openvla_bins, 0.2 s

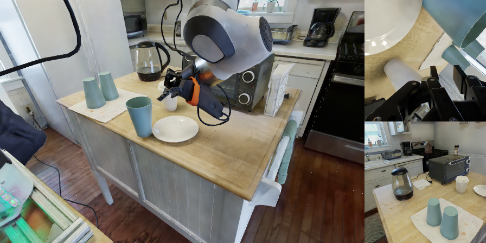R -41 -98 629, -60 20 77, -77 -40 -50, 28. Camera 405, -3 -84 -53

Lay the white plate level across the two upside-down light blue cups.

157 159 116 102 140 161 82
